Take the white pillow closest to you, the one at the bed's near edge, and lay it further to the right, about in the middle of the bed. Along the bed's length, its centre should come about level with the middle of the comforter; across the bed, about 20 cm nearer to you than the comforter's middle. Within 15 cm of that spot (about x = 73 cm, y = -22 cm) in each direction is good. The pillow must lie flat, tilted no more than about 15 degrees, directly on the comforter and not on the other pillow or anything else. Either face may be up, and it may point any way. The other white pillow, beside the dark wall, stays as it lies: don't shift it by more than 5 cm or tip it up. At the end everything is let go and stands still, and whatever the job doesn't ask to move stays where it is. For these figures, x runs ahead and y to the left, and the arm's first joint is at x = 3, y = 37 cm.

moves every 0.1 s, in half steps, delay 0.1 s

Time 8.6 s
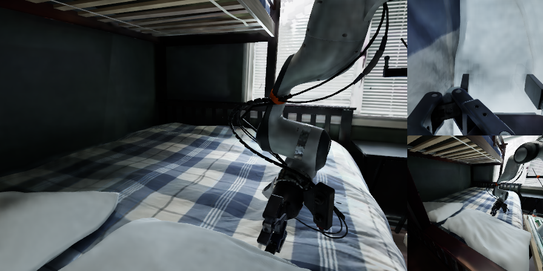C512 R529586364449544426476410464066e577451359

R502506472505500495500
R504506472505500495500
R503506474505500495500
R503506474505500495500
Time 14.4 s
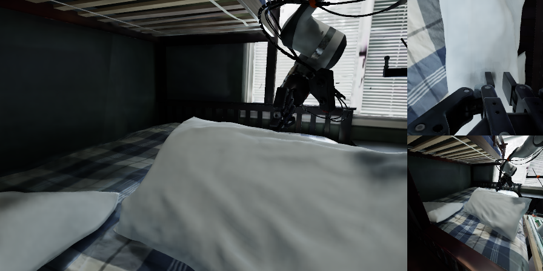C512 R545528416449561439460421454017e602432354

R513448568500514500490
R509450574500518500490
R505450587500524500490
R500452599500530502490
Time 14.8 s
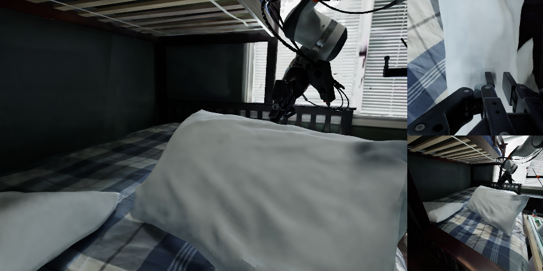C512 R546524426447564445454423455017e603433356

R497456606500534502490
R495462604501534504490
R493468606501536504490
R490470608501540504490
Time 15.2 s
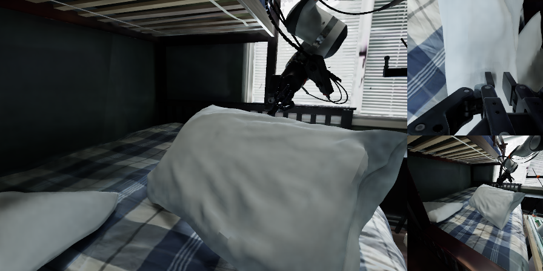C512 R546521439441566454446425462017e603435359

R492472598501536504490
R491474600501540506490
R493478606501542506490
R494478592501538508490
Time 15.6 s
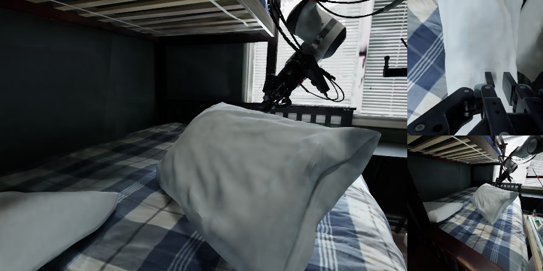C512 R545521452435567465439426472017e602437362

R498480596499540510490
R497482602499544510490
R499482587501538510490
R500484593501542510490
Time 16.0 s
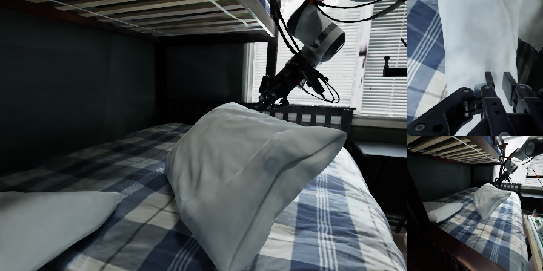C512 R543522464429567478435426484017e601440365

R500486599500546512490
R502482583500536512490
R503486589502540514490
R504490595502544516490
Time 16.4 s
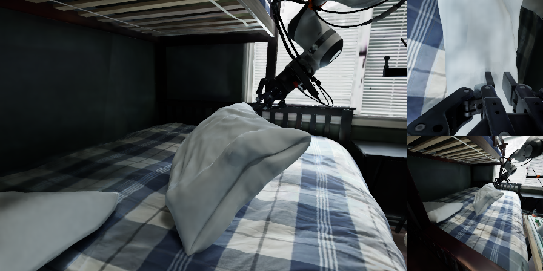C512 R542523474425565491435424496017e600442366

R505494605503552521490
R504498609505554523490
R507504604507554525490
R511506600507554527490
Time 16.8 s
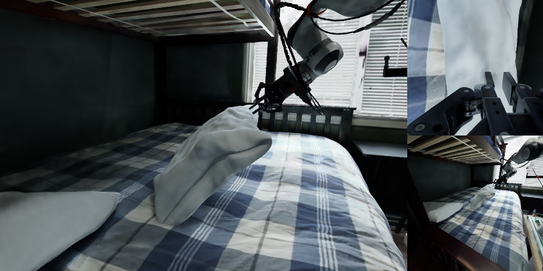C512 R542527487421561509440421510018e598445369

R516512593510554530490
R521516587512552530490
R527530574516548530490
R532544563518544531490
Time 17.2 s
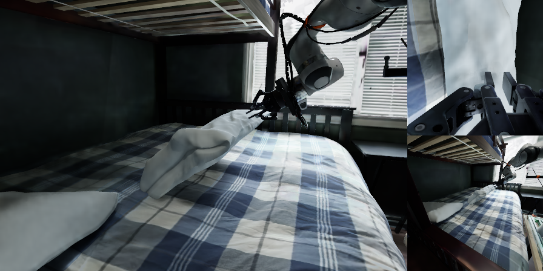C512 R541533500420551531454414522018e596449372

R532532546517532524490
R539540529516524518490
R542546519512518514490
R543558512513518512490
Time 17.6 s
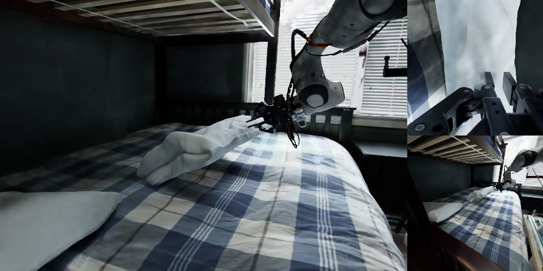C512 R543543505420540545467408523018e596454375

R539544509509514509490
R536552503507510505490
R533558496506506501490
R532570490506506501490
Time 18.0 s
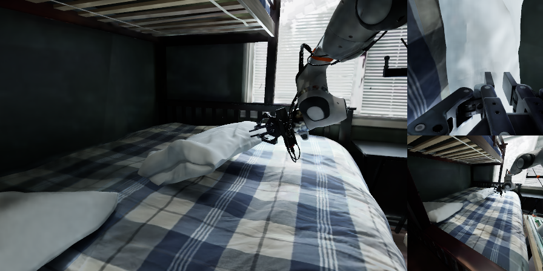C512 R547553505422537550471407523017e596458378

R528556489506504501490
R528564485502502498490
R528574483501502494490
R531590480499502490490
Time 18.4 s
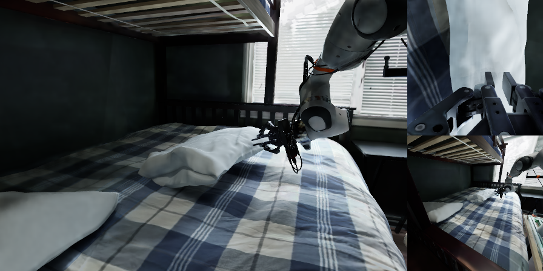C512 R549562504422536552472407524017e596462380

R529582481499502492490
R527586481497500490490
R525580481497500490490
R524576483497500490490
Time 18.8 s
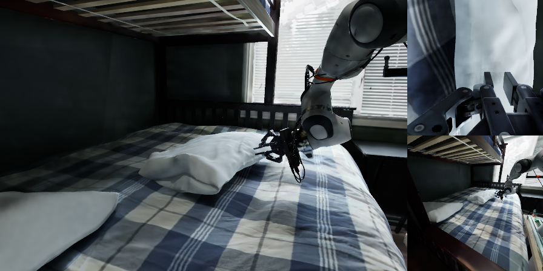C512 R552571502424539552470408525020e596465382

R522570485497500490490
R520562486497500490490
R520560486497500490490
R520558486497500490490
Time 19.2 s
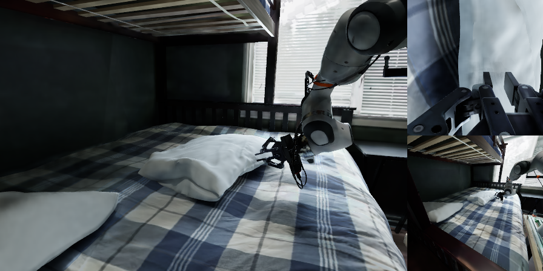C512 R553577501424540551469409526021e596468383

R520558486499500490490
R518556488499500490490
R518556488500500488490
R518552488500500488490
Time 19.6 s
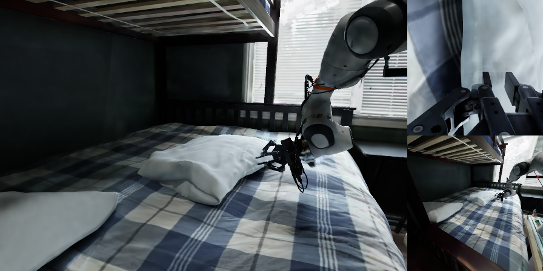C512 R554580501425542551468409527023e596470384

R517546490499500490490
R515540490499500490490
R515538492499500490490
R515534492499500490490
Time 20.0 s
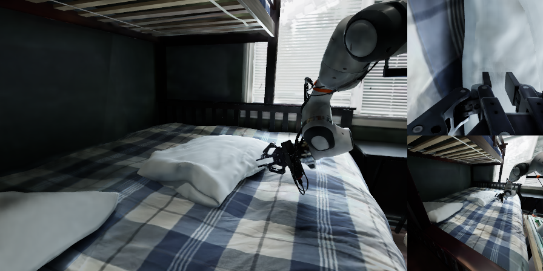C512 R554582500425542550468410528023e595471384

R515534492501500490490
R515532492501500490490
R515530492501500490490
R513522494499500492490
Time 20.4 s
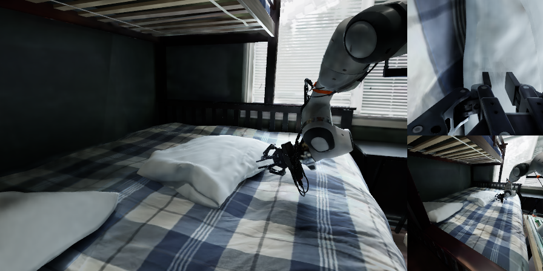C512 R554584500425543550466410527024e596472385

R511514495
R510504497
R508498499
R508498499
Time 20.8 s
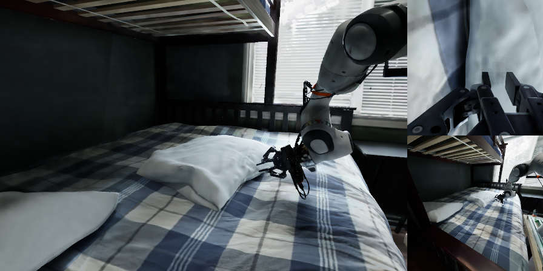C512 R555587499426545550464411527024e596473385

R508496499
R506496499
R504494501
R502492500
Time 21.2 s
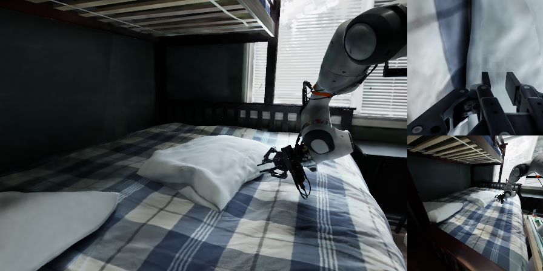C512 R555587499427546550463411527024e596473385

R502492500
R500492500
R500492500
R500492500
R500492500
R500492500
R500492500
R500492500
R500492500
R500492500
R500494500
R500494500
R500496500
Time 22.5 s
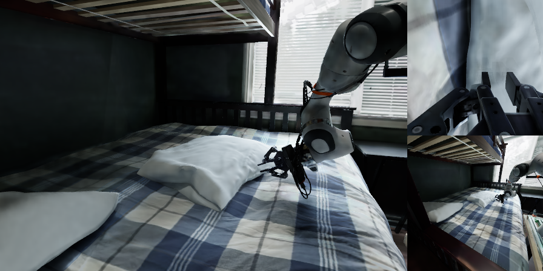C512 R556587499427546550463411528025e596472385

R500498500502500502540
R500498500502500502540
R500500500502500502540
R496496501504498501540
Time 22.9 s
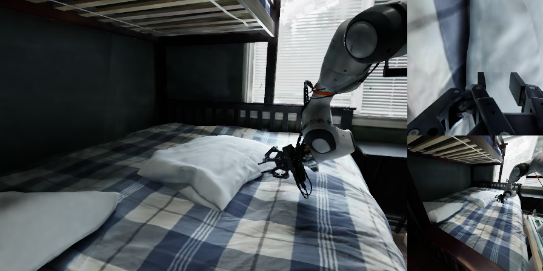C512 R557587499427547550464412530038e596472385

R492492501504498501540
R494496499504498501538
R505490489504498501529
R515484480502498500520
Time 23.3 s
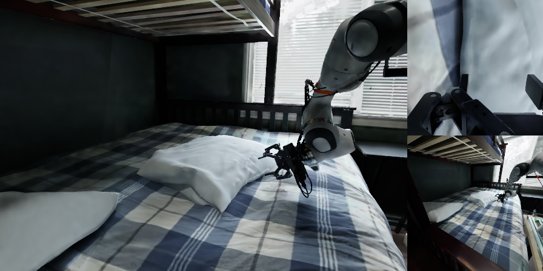C512 R557586499427546551464411529072e597471385

R520448468502498498512
R523414461
R513392459504496499500
R501384458504494497500
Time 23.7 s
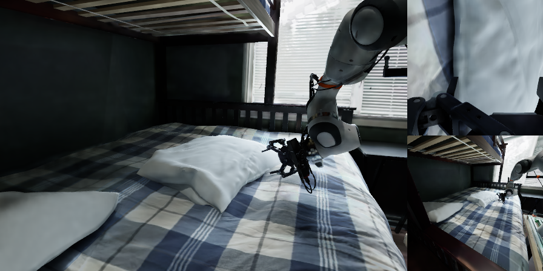C512 R560579497427545552466411530088e598465382

R495420463502494496500
R494460467501494494500
R497496475499496494500
R498516482497496492500
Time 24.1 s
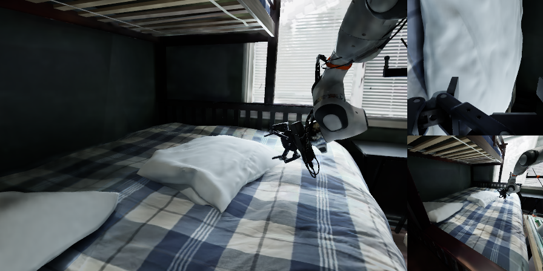C512 R560564494426542552467410527088e600454377

R499520490499496492500
R497518494499496492500
R496512498499496494500
R498510502
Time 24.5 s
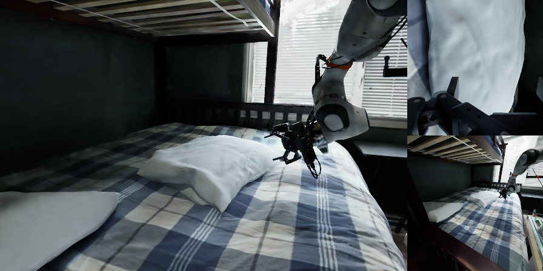C512 R560565492426544551466410528088e600453376

R501510504
R501508506
R501508506
R499506506
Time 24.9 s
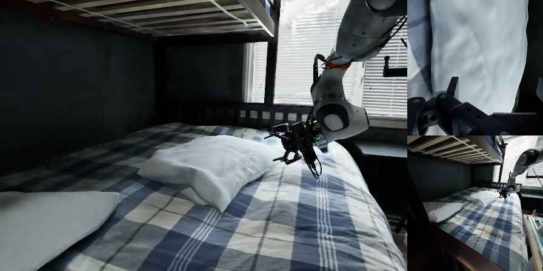C512 R560566491426545550464411527088e599453376

R499504506
R499500508
R497500508
R497500506
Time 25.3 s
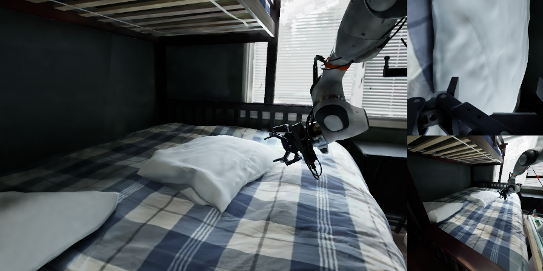C512 R560566492426546550464411528088e599453376

hold
hold
hold
hold
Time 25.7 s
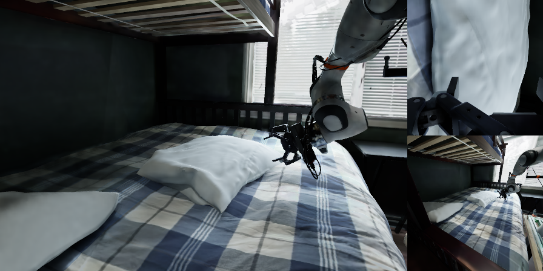C512 R560566492426546550464411528088e599454377

hold
hold
hold
hold
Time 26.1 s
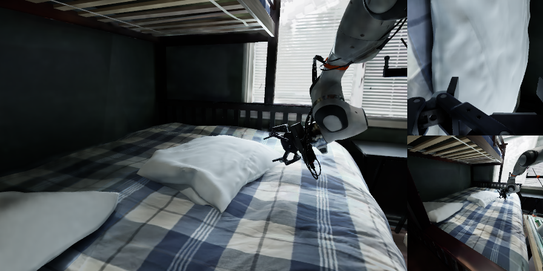C512 R560567492426546550464411528088e599454377

hold
hold
hold
hold
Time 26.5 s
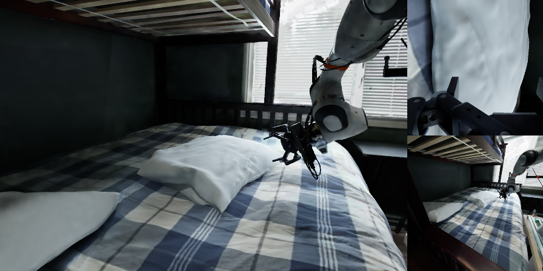C512 R560567492426546550464411528088e599454377

hold
hold
hold
hold
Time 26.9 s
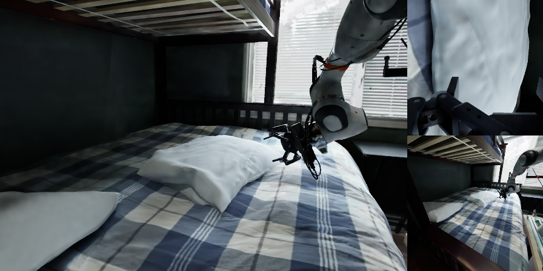C512 R560567492426546550464411528088e599454377

done
